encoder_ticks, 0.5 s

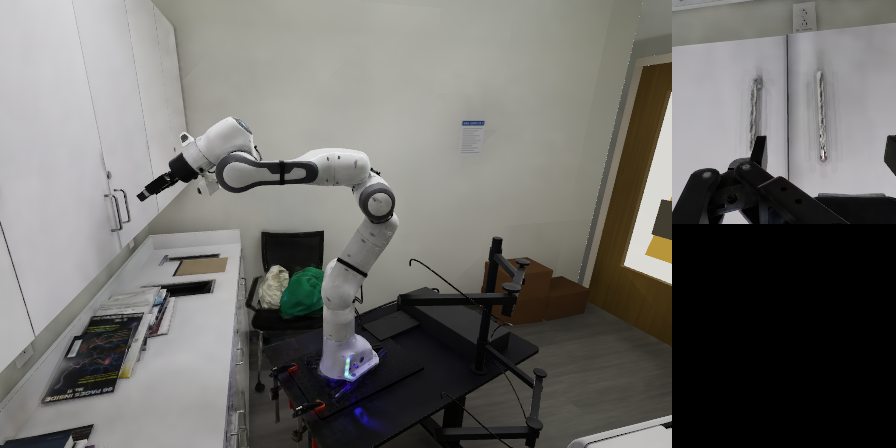R joints -36 -33 11 -121 3 145 2, 512 -218 652, 73 -39 -56, 47 88 0, 88. Camera 563 863 857, -51 -81 -29, -84 54 0
1640,1674,2172,668,2085,3700,2066,88

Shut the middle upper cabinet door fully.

done
